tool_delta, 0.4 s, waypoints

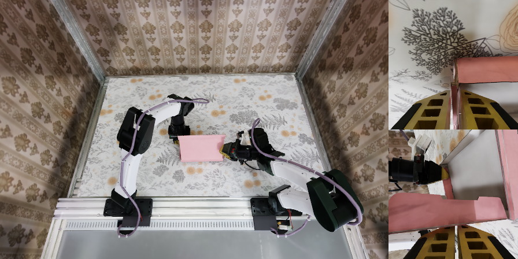R 93 848 385, -82 49 30, 45 87 -20, 0. L -93 923 464, 2 96 -28, 100 -2 1, 5. Camera 946, -3 86 50, 100 3 0

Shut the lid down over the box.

R506497503498502499500 L503502497500502500496
